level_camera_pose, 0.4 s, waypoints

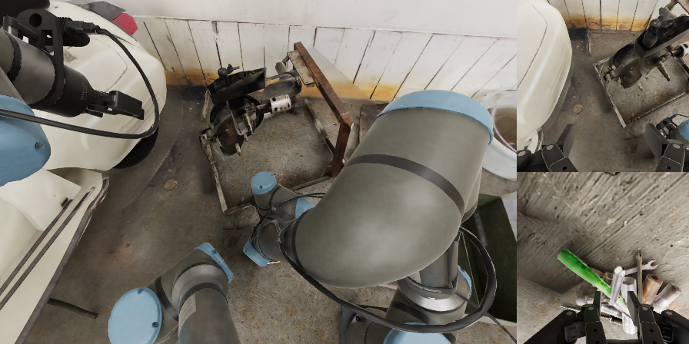R 15 875 217, 11 97 -24, 91 0 42, 37. L -305 323 335, 4 87 49, 99 2 -11, 88. Camera 939, -5 87 50, 100 5 0
R504719304511597476591500542037 L424581334504587549599502489088

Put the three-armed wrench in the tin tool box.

R504719304511596476591500542033
